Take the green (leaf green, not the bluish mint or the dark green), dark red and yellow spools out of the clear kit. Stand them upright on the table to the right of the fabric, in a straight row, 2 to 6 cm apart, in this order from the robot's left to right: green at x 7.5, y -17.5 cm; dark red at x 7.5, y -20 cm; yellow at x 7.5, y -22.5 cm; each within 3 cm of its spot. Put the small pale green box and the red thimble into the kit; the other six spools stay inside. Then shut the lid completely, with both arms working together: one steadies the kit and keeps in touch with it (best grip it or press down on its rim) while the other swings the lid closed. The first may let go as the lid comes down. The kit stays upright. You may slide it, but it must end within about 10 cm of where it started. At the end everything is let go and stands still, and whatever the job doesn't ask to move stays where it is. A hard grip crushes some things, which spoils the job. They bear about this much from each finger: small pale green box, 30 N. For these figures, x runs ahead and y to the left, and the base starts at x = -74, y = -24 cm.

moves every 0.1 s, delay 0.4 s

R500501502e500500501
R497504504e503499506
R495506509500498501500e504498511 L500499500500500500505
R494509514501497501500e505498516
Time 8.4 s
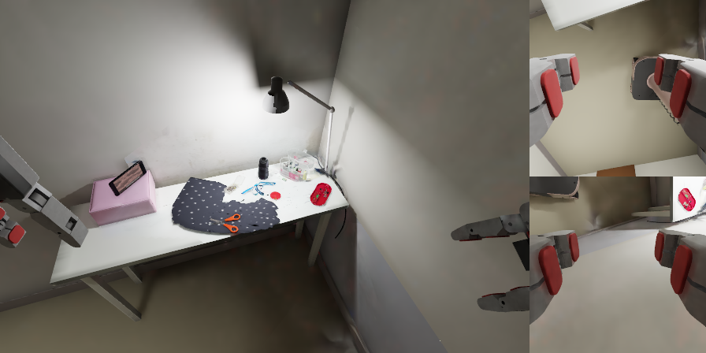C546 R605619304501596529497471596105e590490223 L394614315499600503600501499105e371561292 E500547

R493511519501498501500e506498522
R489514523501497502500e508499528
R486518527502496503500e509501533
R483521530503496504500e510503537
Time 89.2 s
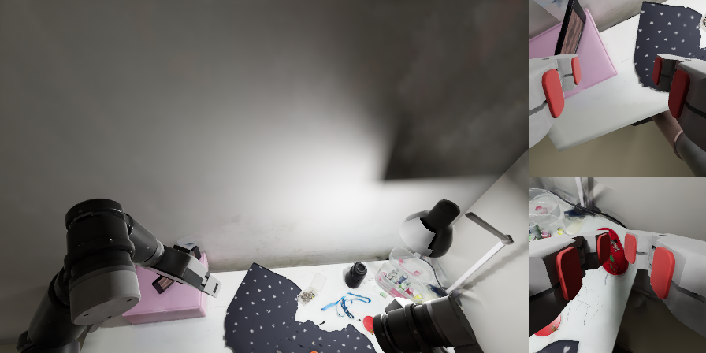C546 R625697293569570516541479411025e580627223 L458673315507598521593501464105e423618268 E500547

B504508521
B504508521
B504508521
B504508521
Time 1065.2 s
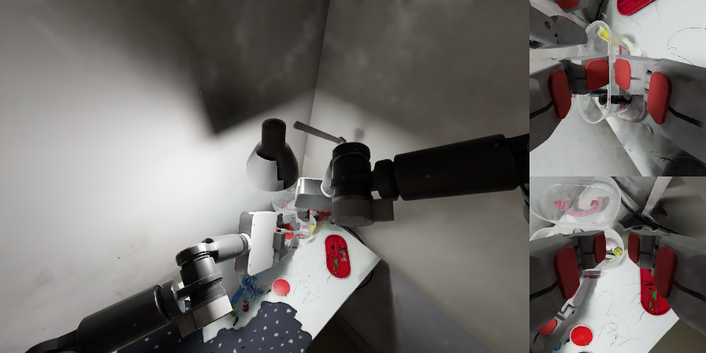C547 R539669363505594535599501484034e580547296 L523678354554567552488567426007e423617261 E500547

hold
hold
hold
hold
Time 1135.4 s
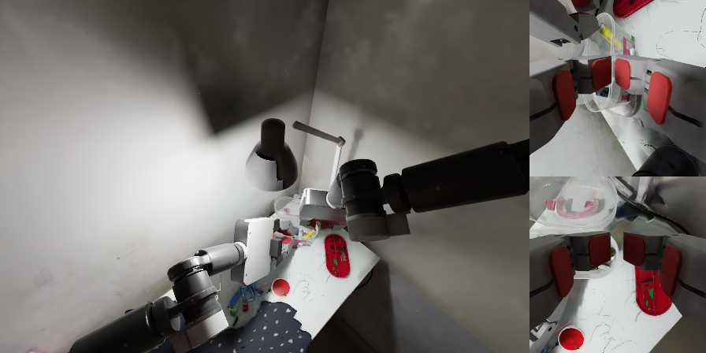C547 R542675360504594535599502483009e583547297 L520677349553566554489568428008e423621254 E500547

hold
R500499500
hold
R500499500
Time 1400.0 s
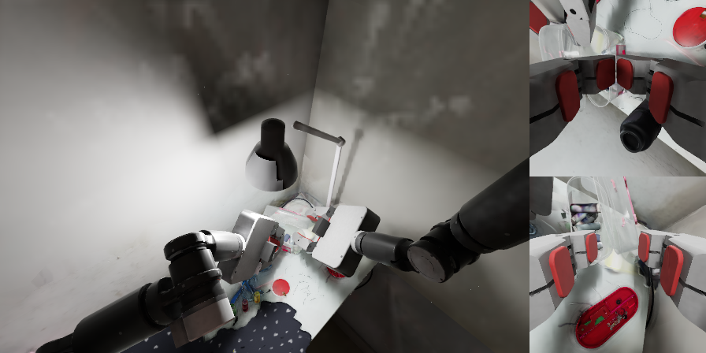C547 R530666352474575561555459573059e573529286 L509670338537581545458558430006e428614261 E500547

R499501498 L499498498
L499499498
L499499498
L499499498
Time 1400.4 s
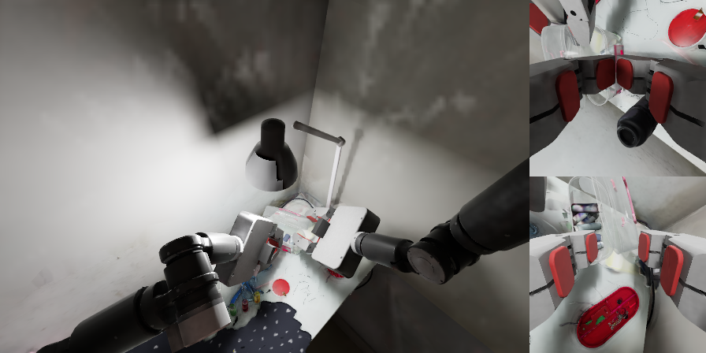C547 R530666352474575561555459573059e573529286 L508669337537581545458558430006e428615260 E500547

R499500499
R499500499 L499499499
R499501498 L499499498
R499500498 L499499498
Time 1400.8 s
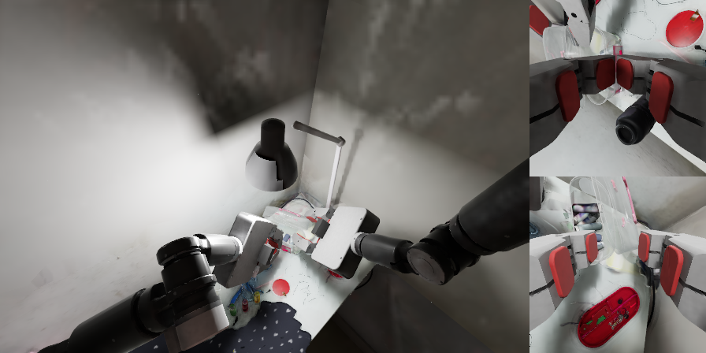C547 R530666352474575561555459573059e572529286 L508669336537581545458558430006e428615260 E500547

R499500498 L499498498
R499500498 L499499498
R499501498 L499499499
L499499499
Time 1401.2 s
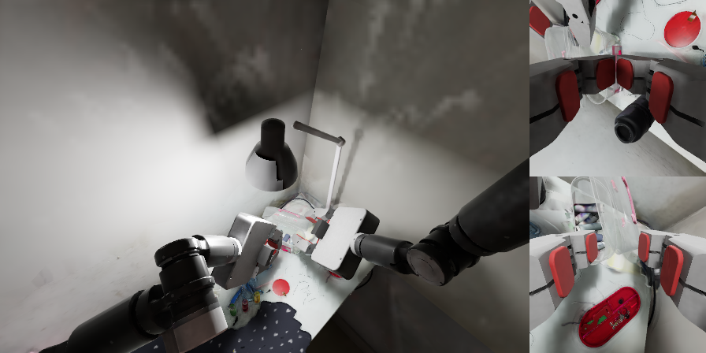C547 R529666351474575561554459573059e572529286 L507668335537581545458558430006e428616259 E500547

R499500499 L500499498
hold
hold
hold
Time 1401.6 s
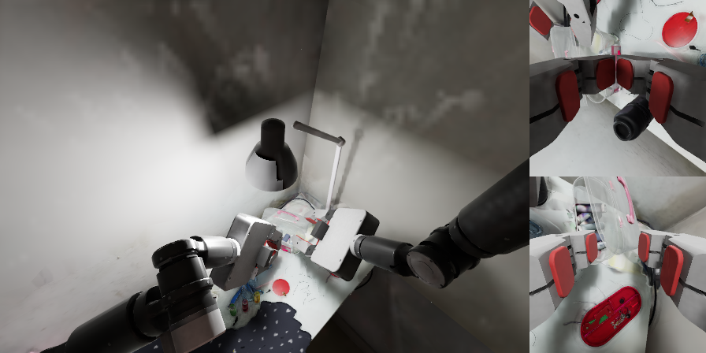C547 R529666350474575561554459573059e571529285 L507668334537581545458558430006e428616259 E500547

hold
R497500496
R495500493
R495502492
R496503492
R500503492
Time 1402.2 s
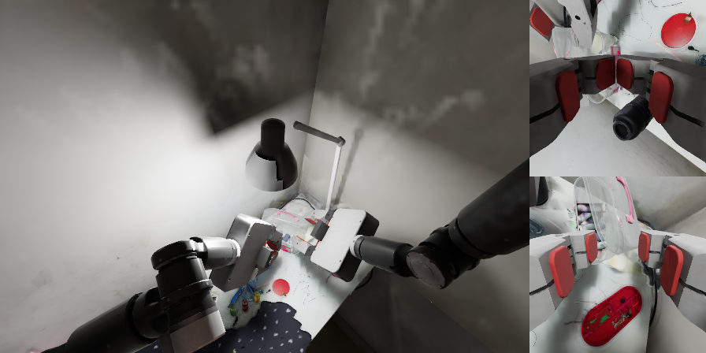C547 R529666350474575561554459573059e571530285 L507668334537581545458558430006e428616259 E500547

R504503491
R507502492
R508501492
R509499494
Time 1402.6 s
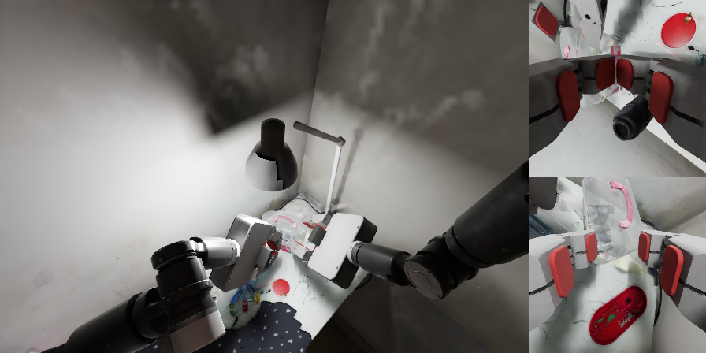C547 R527667347474575561554459573059e568530284 L507668334537581545458558430006e428616259 E500547

R509498495
R509498496
R508498497e509498503
R505498498e508498503
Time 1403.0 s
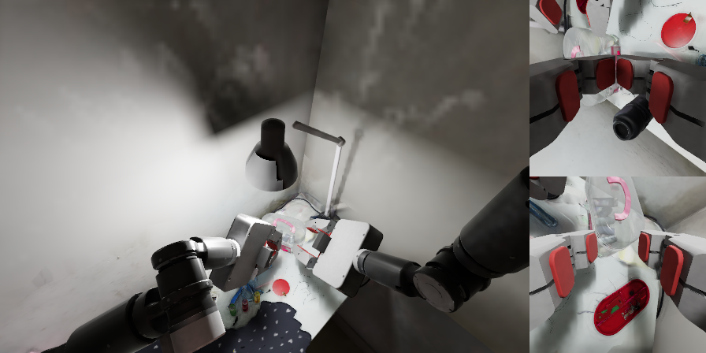C547 R530668343474575561554459574059e568530284 L507668334537581545458558430006e428616259 E500547

R507496497
R510493496
R511492496
R509494497
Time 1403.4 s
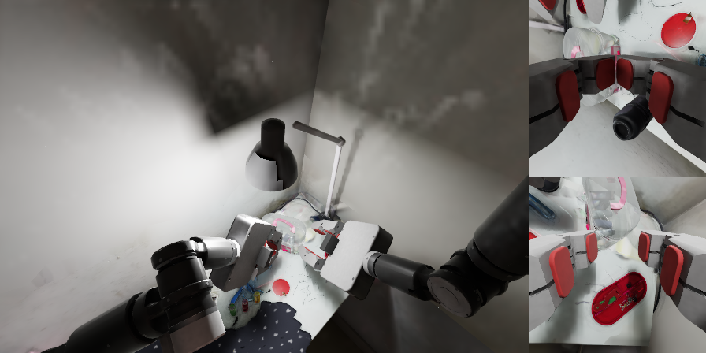C547 R534667342474575561554459573059e571529285 L507668334537581545458558430006e428616259 E500547

R507495498
R508495498
R505497498
hold
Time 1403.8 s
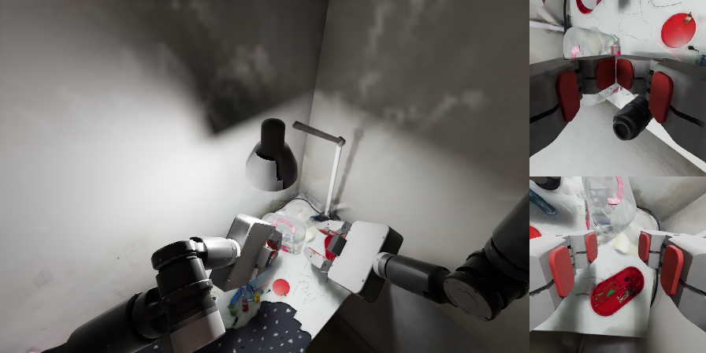C547 R537664340474575561554459573059e574527285 L507668334537581545458558430006e428616259 E500547

hold
hold
L497495499500500500540
L495489497500500500540
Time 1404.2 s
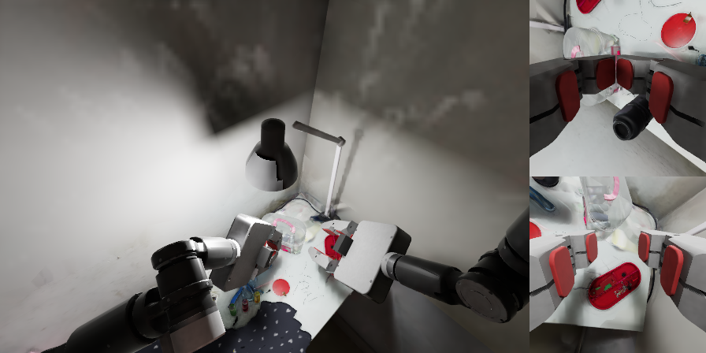C547 R540663339474575561554459573059e576525285 L507668334537581545458558430006e428616259 E500547

L497492498500500500511
L498493497
L496489496
L495487496
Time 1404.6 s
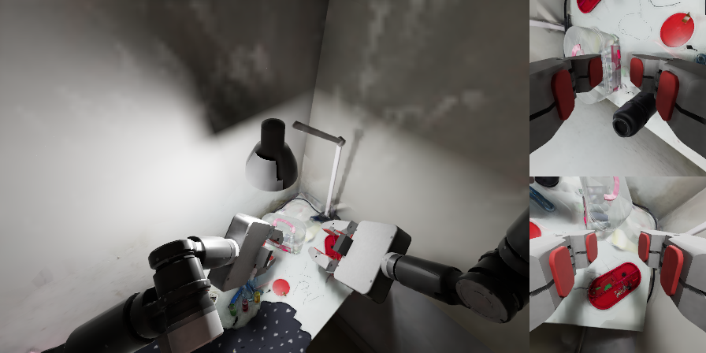C547 R540663339474575561554459573059e576525285 L506666333537581545458558430042e428616259 E500547

L496489497
L496490497
L496489497
L499494498
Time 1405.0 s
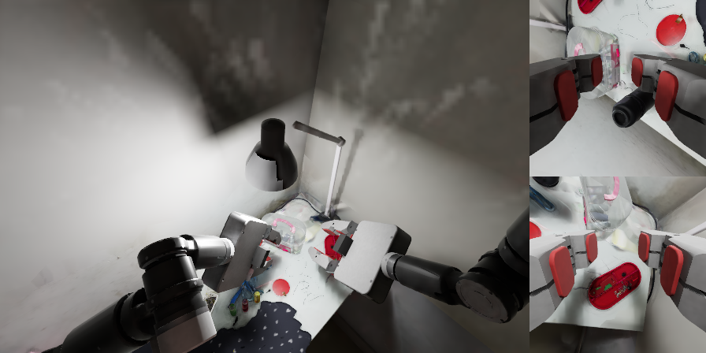C547 R540663339474575561554459573059e576525285 L504663331537582545458557430044e429616259 E500547

L500498499500500499506
L500500500500500500506
L500500500500500500505
L500500500500500500505
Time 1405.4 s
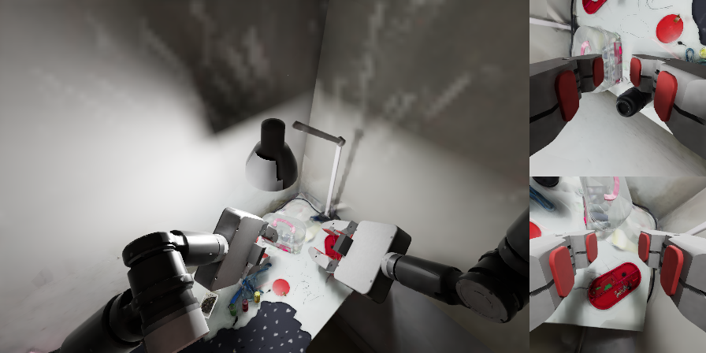C547 R540663339474575561554459573059e576525285 L502658331537581545458558430041e431615258 E500547

hold
hold
hold
hold
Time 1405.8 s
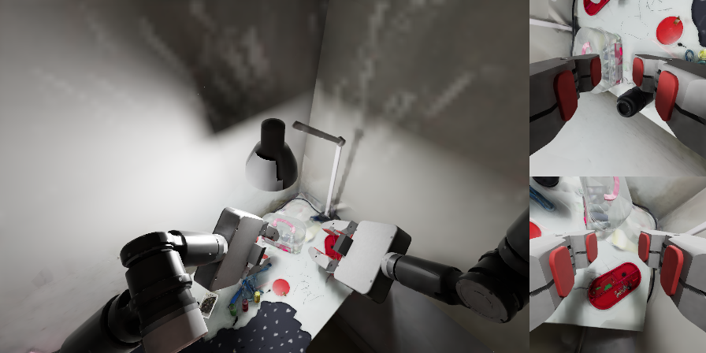C547 R540663339474575561554459573059e576525285 L502658330537581545458558430048e431615258 E500547

hold
hold
hold
hold
L500500500500500500505
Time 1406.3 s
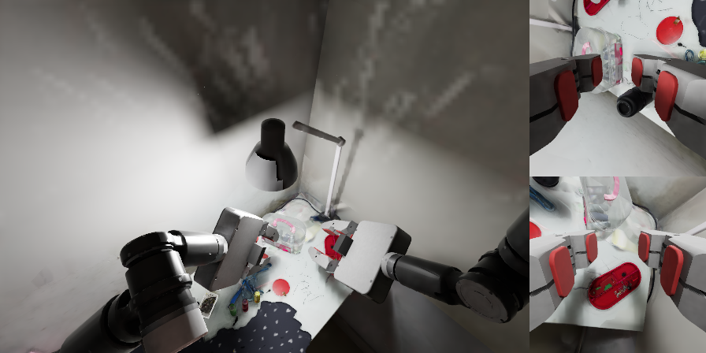C547 R540663339474575561554459573059e576525285 L502658330537581545458558430045e431615258 E500547

L500500500500500500505
L500500500500500500506
L500500500500500500506
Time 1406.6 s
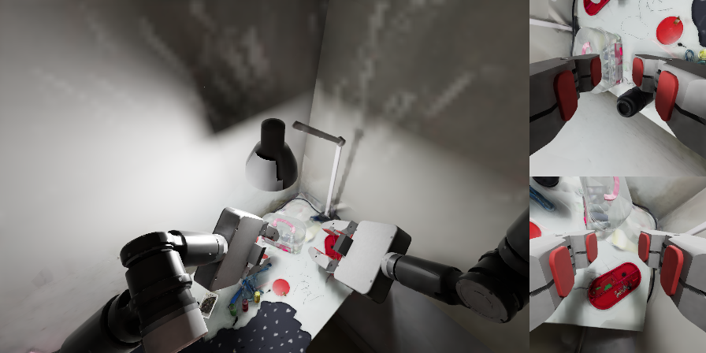C547 R540663339474575561554459573059e576525285 L502658330537581545458558430048e431615258 E500547

done
